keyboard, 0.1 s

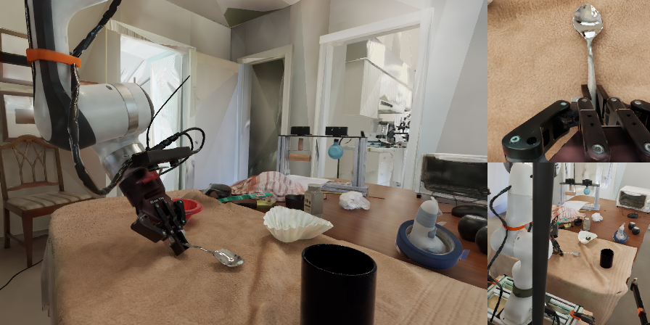R -116 215 486, 60 78 -18, -36 7 -93, 13. Camera 239, 0 9 100, 100 -4 0

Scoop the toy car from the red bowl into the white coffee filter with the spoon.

> z12
